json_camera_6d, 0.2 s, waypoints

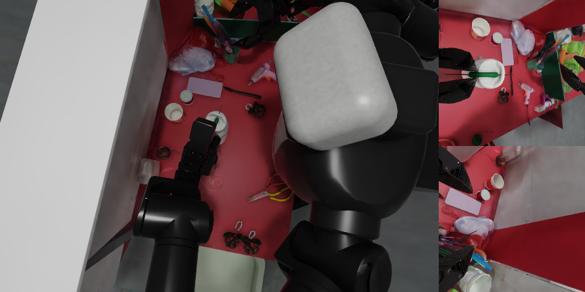R 31 -368 778, -81 16 56, -12 -99 12, 92. L -25 -34 724, 20 -47 86, 94 33 -4, 11. Camera 996, 0 -13 -99
{"right": {"position": [0.031, -0.368, 0.778], "rotation": [-0.572, -0.034, -0.819, -0.116, -0.986, 0.122], "gripper": 0.092}, "left": {"position": [-0.025, -0.034, 0.724], "rotation": [0.262, -0.817, -0.514, 0.944, 0.328, -0.041], "gripper": 0.011}}

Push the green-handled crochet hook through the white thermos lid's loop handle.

{"right": {"position": [0.031, -0.368, 0.778], "rotation": [-0.572, -0.034, -0.819, -0.116, -0.986, 0.122], "gripper": 0.092}, "left": {"position": [-0.024, -0.042, 0.726], "rotation": [0.258, -0.819, -0.512, 0.946, 0.322, -0.039], "gripper": 0.008}}
